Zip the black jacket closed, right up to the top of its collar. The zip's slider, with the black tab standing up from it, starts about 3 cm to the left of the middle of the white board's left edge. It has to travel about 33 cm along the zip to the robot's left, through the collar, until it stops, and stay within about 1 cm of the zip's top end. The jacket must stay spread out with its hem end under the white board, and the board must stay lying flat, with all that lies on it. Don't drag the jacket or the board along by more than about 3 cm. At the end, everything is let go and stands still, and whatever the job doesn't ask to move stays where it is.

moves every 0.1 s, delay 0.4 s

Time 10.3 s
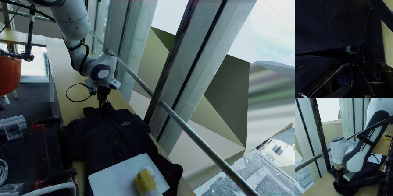C529 R467646440500600500448500585027e419503365

R492447487499499500530
R491462485499499500521
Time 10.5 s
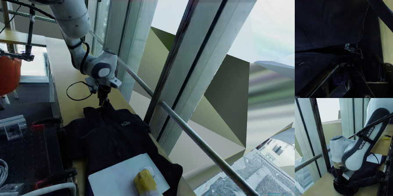C529 R467643441500600501448500585043e418501365

R491473484499499500511
R492484484
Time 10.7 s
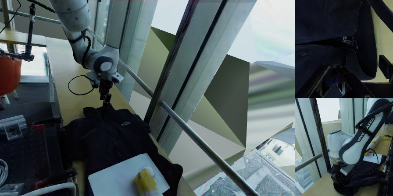C529 R468634443500600501448499586062e418497363

R492490486
R493493487
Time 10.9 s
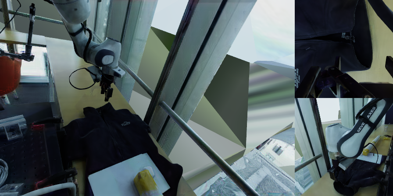C529 R468627444500600501448499586081e417492361

R493494488
R494493489
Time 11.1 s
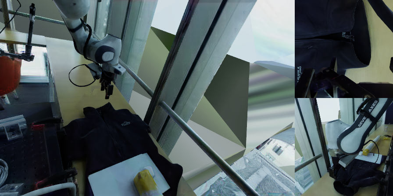C529 R468624443500600502448499586088e416490360

R494493489
R495493490
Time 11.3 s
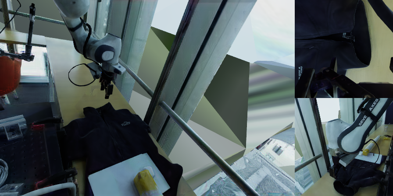C529 R468623443500600501449499586088e416489360

R496495492
R498497495
